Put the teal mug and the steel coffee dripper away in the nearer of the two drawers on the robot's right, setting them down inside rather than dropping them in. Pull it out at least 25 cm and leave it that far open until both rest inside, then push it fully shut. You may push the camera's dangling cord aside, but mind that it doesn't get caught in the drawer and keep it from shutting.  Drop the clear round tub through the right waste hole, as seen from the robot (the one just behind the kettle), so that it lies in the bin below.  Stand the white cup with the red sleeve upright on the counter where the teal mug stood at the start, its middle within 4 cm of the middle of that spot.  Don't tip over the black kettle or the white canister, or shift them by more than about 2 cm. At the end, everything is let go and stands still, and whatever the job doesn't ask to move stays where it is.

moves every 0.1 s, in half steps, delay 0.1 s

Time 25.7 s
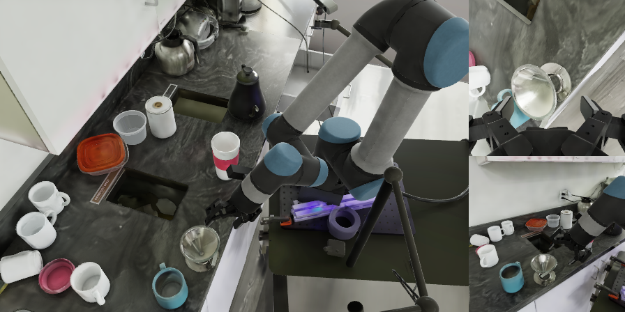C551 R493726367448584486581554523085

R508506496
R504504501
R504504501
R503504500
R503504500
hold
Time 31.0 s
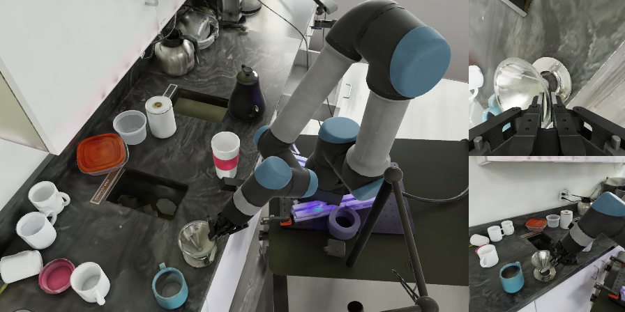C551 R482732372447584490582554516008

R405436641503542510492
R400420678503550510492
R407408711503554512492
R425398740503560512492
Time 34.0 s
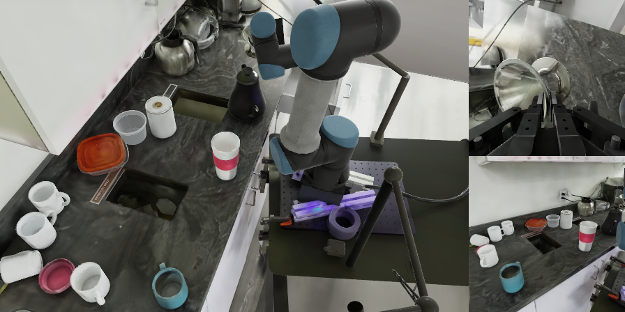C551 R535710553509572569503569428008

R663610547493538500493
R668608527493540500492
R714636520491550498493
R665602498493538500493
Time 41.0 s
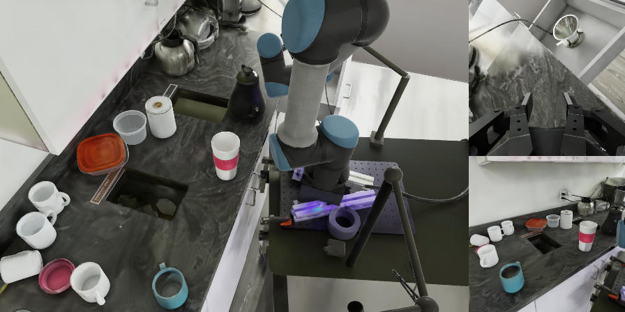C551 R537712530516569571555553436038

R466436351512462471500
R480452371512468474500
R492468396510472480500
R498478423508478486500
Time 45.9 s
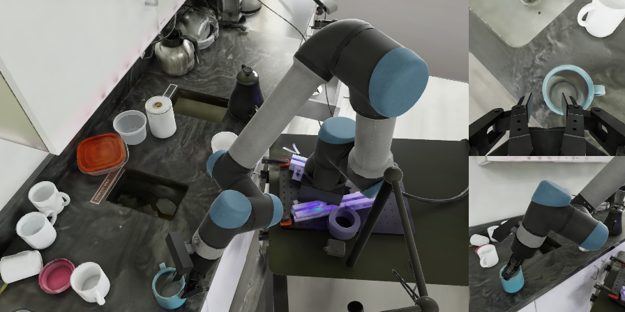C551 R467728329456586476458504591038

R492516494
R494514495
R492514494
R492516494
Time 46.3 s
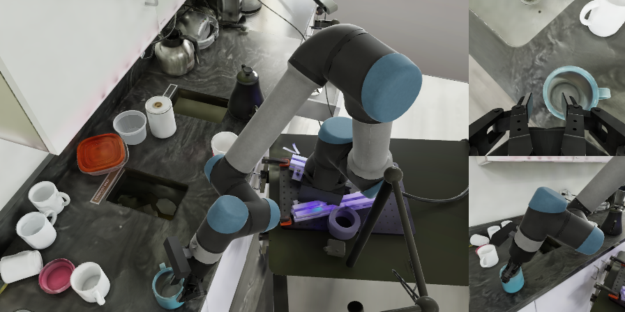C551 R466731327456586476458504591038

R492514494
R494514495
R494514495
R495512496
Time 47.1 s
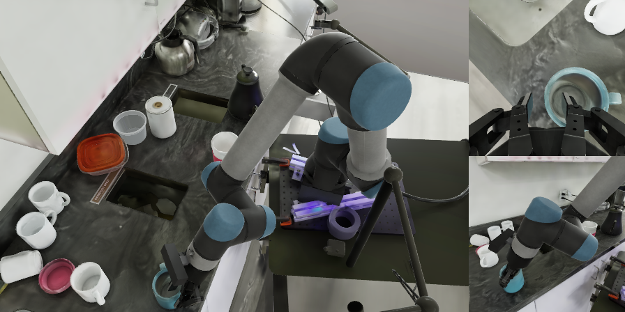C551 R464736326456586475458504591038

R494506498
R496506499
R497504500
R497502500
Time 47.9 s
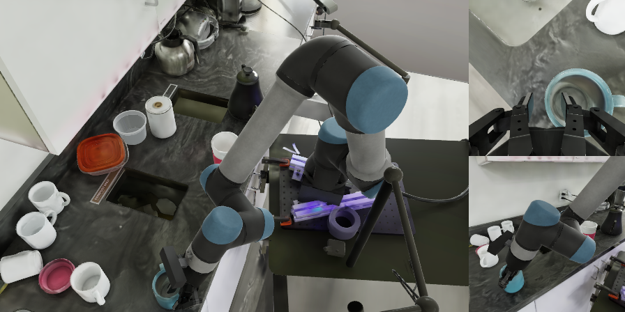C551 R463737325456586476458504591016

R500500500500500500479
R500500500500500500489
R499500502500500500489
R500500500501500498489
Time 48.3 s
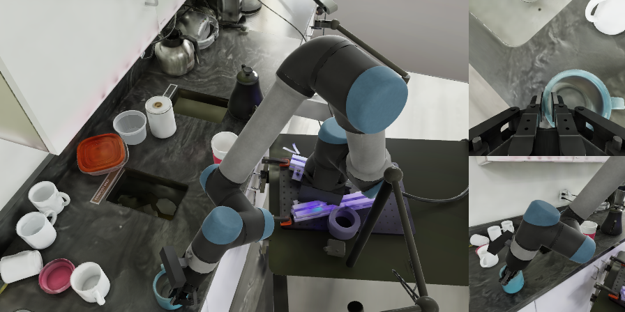C551 R463737325456586476458504591011

hold
hold
hold
hold
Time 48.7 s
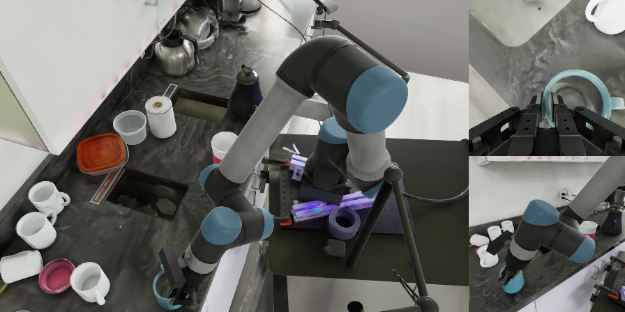C551 R463737325456587476458504591011

R502490501
R502478501
R500480500
R498488499
R498496499
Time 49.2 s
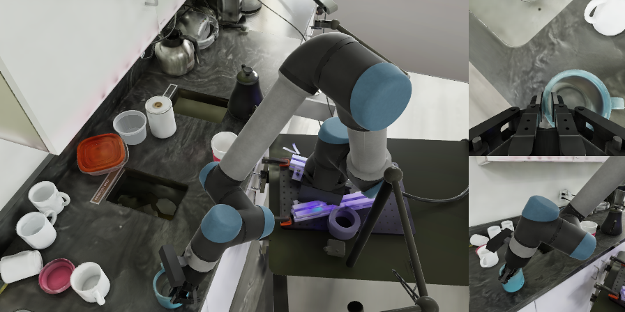C551 R463735325457587476458504591011

R498496499
R498496499
R498496499
R498496499
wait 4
R490492513499502502490
R466470552499510502490
R432438609499524504490
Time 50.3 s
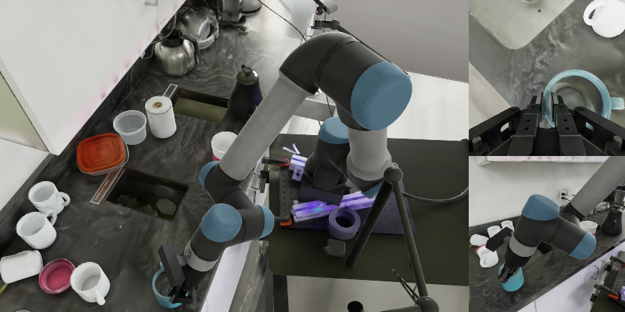C551 R460731330455586477461504592011

R405406671499536504490
R396382728500548507490
R407368776501554508490
R446414693501538506490
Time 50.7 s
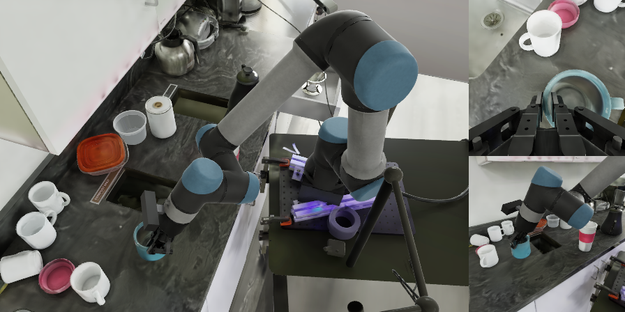C551 R443710369446584491488503599011

R467410711501540506490
R490400744501548506490
R494410719502544507490
R521416713502544507490
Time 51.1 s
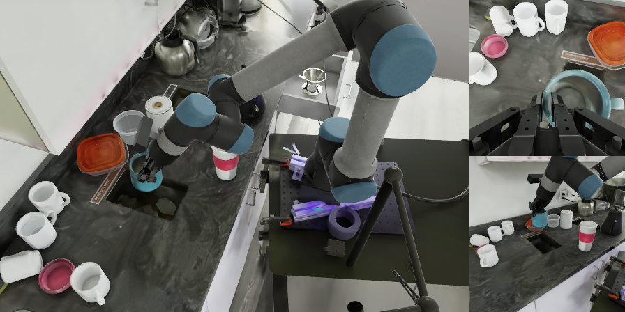C551 R440693406442581506513502599011

R550414724504548505490
R548424700502544504490
R567434677504542505490
R584438670504542505490
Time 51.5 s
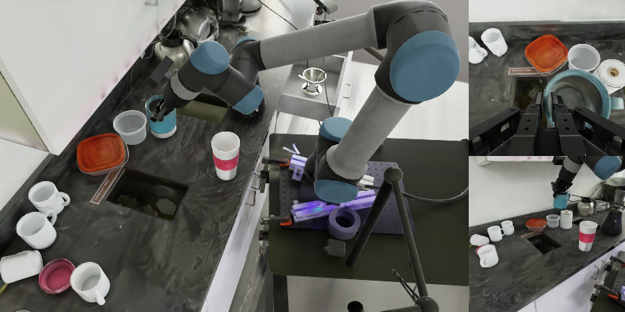C551 R450679440443579523539502592010

R618420708505554506490
R610440659505546504490
R591460612503536502490
R559480568502522501490
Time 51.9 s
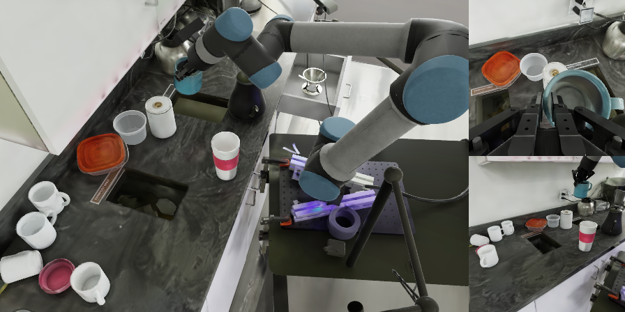C551 R468668467449576539562501579011

R529494532500510500490
R509504512
R502508504
R502506504
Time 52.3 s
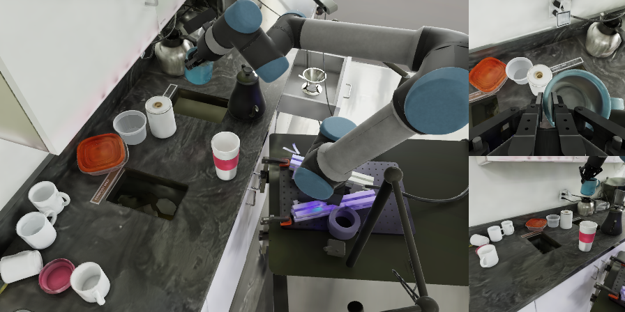C551 R470667469450576541564501577011

R502506504
R502506504
R500504503
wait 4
R501506518501504498490
R507522570503514492490
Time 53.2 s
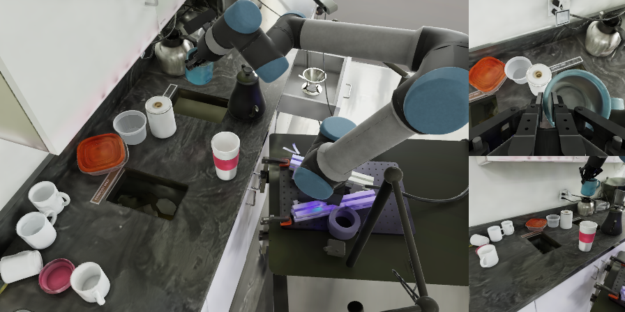C551 R470668471451576542565500576011

R520546641507530488490
R545570711510546480490
R585588758511558476490
R629604782510566470490
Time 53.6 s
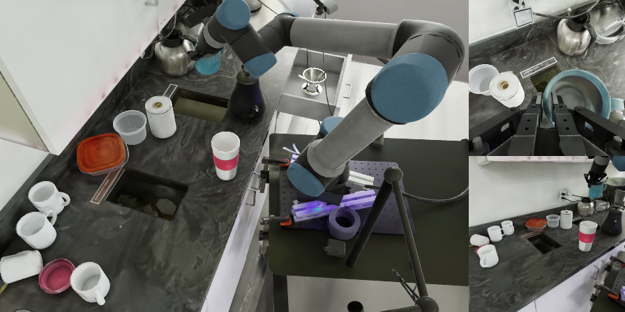C551 R481681509475578557583487554010

R598568685507544480490
R628574675506546479490
R670584680504550475490
R654578658501544478490
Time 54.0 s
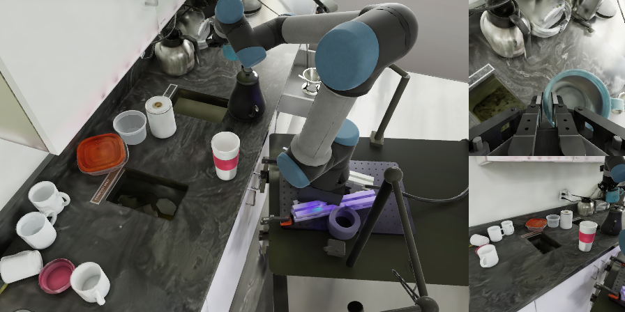C551 R507696544507578562593472525010

R664574628500542477490
R677576610499544479490
R731596626496554472490
R687574582496542479490
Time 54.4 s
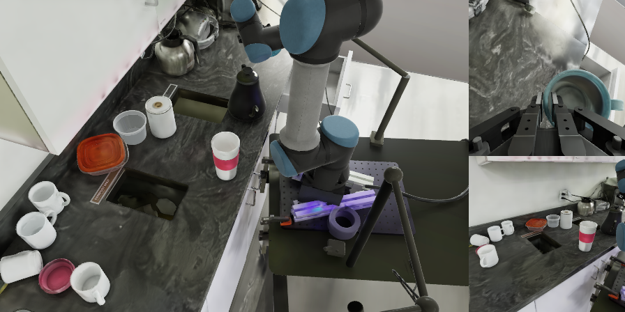C551 R540711565534576556591459500010

R620546544497526485490
R554520518499512494490
R514502505
hold
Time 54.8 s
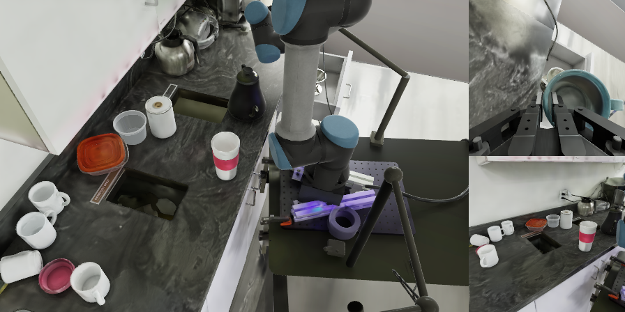C551 R551715568542575551589455493010

hold
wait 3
R511516506500502503490
R539568518496506515490
R578636527493514530490
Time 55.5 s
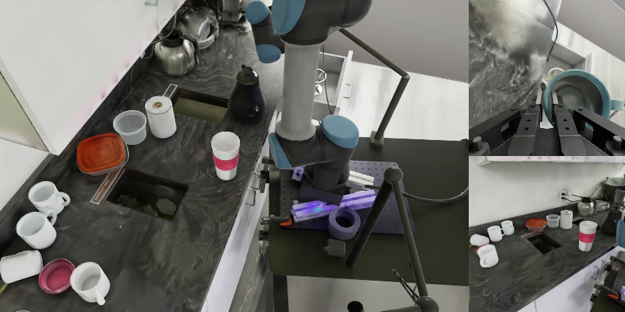C551 R555722570539577550591460491010

R613692526490522543490
R630712511492528550490
R632704492497528553490
R615676475501526551490
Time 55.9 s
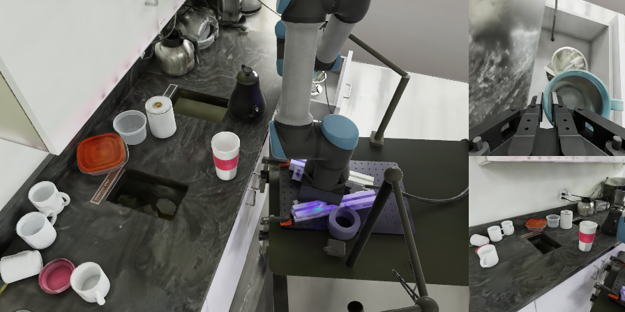C551 R577757572521588543596489476010

R590634468503522542490
R553584473502516527490
R522538484500508513490
R502512494
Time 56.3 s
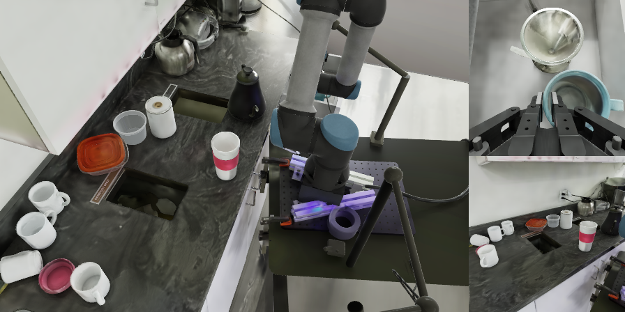C551 R587771568511590543595504468010

R497504498
R498504499
hold
R498502499
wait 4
R500510500
R499518502
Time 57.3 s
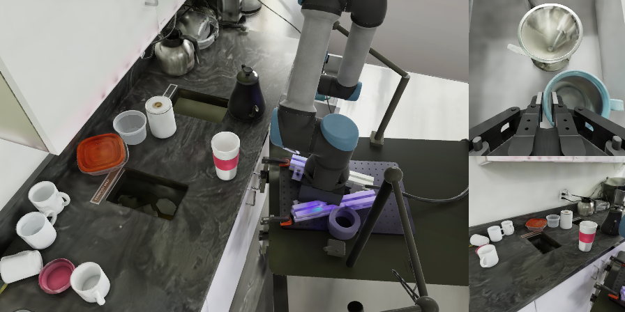C551 R587771568510590542595504468010

R500524503
R502522504
R502520504
R502518504
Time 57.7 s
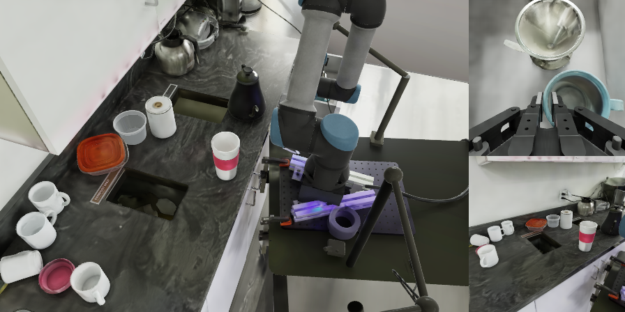C551 R587775568510590542595505468010

R502512504
R500510503
R500506503
R500504503
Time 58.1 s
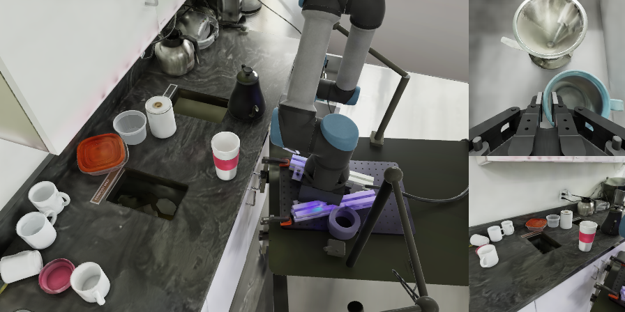C551 R587778569510590542594505468010

R500500503501500498528
R500498503501500498528
R500498500501500498528
R498500499500498500517
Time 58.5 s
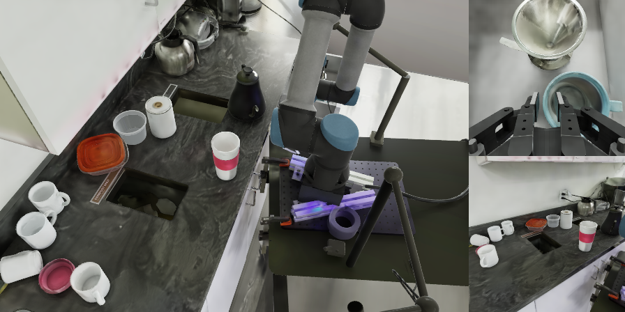C551 R587777569511590543594504468036

R497496498
R497492498
R499484492
R498478489
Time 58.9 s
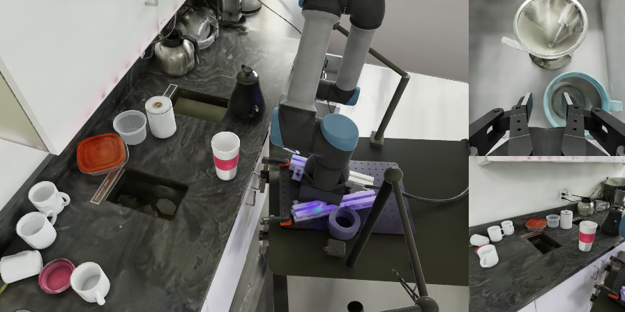C551 R587777568510590543595504468039

R497472488
R498470489
R498470486
R498472486
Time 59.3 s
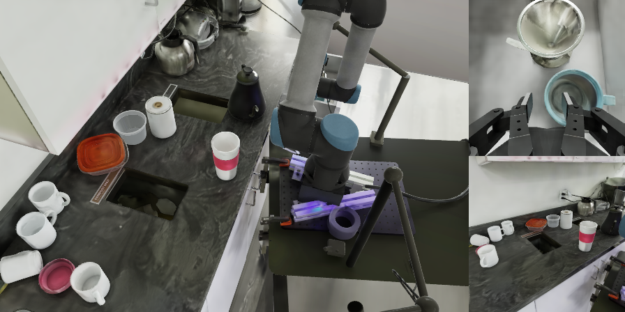C551 R586772566510590543595504468039

R500480490
R502490497
R503496500
hold
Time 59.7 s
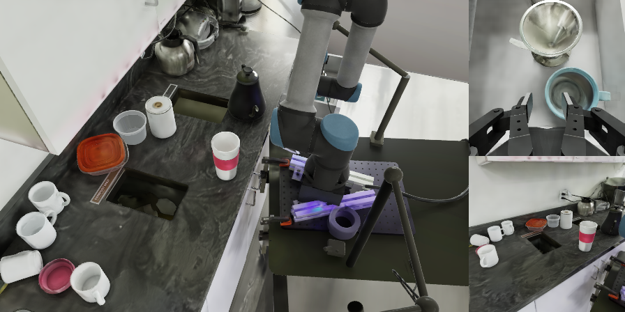C551 R586770565510590543595504468039

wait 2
R517490488502510504500
R553470457502534514500
R593446418503564525500
R613430385505588534500
R607432370508594536500
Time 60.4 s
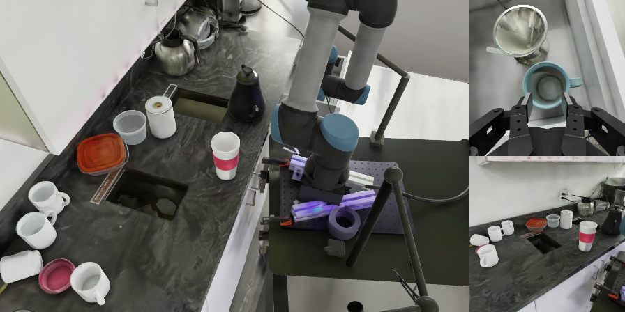C551 R599762553512591540578516440039

R579446379509586532500
R547468415507560523500
R519486462504528511500
R506496489500506503500
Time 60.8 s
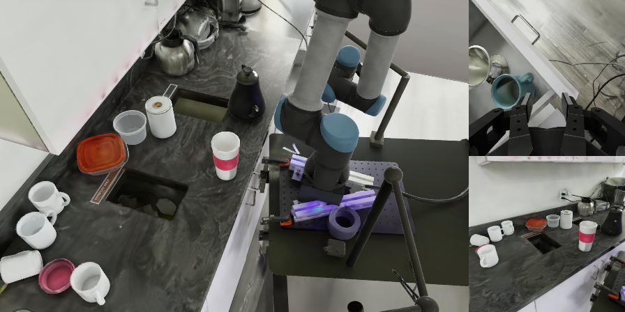C551 R610755536514591539544529415039

hold
hold
hold
R506506495501508506500
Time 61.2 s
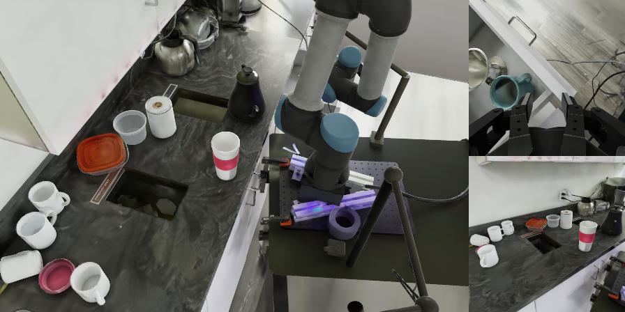C551 R610755536514591539544529415039

R523518477501530521500
R540532458500558540500
R548540444500576553500
R544536446500574553500
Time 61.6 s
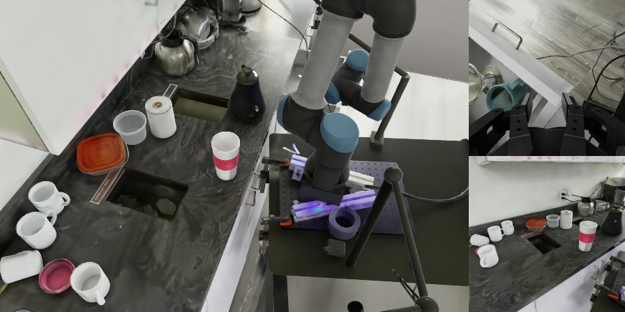C551 R617760529505593536505535407039

R529524459501554538500
R513512480501526518500
R502504494499508504500
hold
